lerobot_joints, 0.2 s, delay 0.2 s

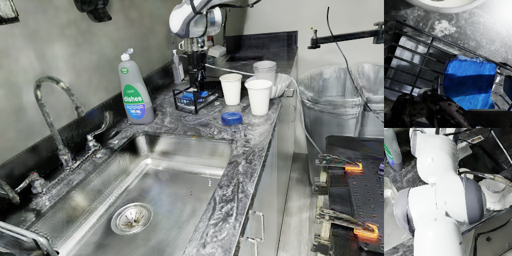R joints -24 53 -12 -67 17 116 -45, 655 -368 57, 2 12 -99, -9 99 12, 81. Camera 265 538 428, 39 -79 -47, -92 -37 -15
{"j1.pos": -23.6, "j2.pos": 53.3, "j3.pos": -12.0, "j4.pos": -66.8, "j5.pos": 17.4, "j6.pos": 116.4, "j7.pos": -45.3, "grip.pos": 92}

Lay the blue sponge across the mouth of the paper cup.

{"j1.pos": -24.5, "j2.pos": 54.4, "j3.pos": -10.8, "j4.pos": -66.7, "j5.pos": 18.8, "j6.pos": 119.0, "j7.pos": -47.0, "grip.pos": 93}
